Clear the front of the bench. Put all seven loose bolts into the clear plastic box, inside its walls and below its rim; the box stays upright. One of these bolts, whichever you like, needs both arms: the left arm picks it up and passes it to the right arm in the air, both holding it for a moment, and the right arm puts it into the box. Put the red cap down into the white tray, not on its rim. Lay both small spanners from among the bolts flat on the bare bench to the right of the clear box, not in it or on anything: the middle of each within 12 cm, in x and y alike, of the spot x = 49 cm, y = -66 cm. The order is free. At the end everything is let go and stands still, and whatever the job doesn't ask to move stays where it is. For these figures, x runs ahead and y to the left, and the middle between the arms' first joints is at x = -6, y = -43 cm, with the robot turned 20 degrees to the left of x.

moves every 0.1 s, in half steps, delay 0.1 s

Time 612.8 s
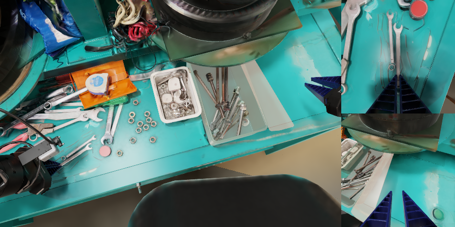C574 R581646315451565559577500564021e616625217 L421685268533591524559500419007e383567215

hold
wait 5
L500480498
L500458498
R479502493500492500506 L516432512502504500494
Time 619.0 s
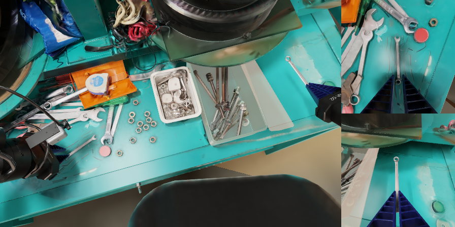C574 R589656319467558575591499542007e608633206 L427678276533591525560500420018e383569217

R567578544504530503494
R526596532500514502494
R501596520
R494572511
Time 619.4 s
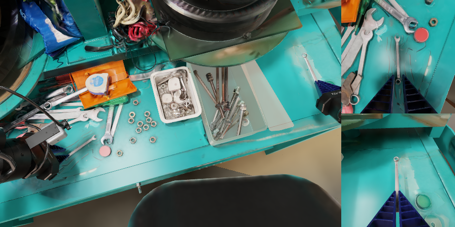C574 R600672326480556580597499525007e602640208 L427678276533591525560500420018e383569217

R497550506
R499532506
R499530504
R499516504502500500516
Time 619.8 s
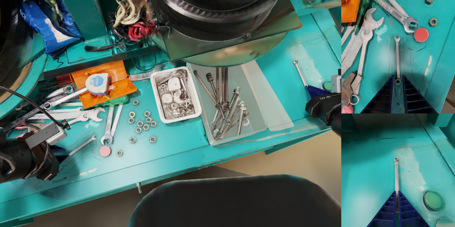C574 R600683327480556580597499525007e599642208 L427678276533591525560500420018e383569217

R500504502502500500516
R500498502500500500512
hold
hold
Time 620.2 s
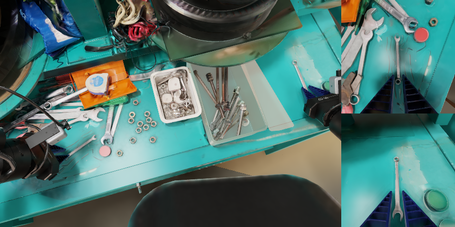C574 R599684327480556580597500525021e598643208 L427678276533591525560500420018e383569217

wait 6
L500514502
L498526502
L500528498
L500526498
